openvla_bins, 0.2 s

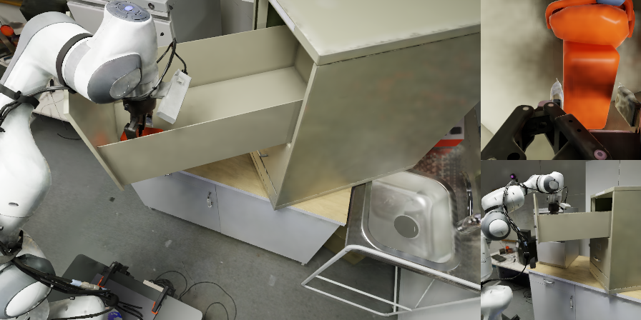R -257 -67 759, -22 50 84, -17 82 -54, 64. Camera 1115, 2 -56 -83

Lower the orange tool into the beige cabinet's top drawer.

128 127 127 128 129 128 230
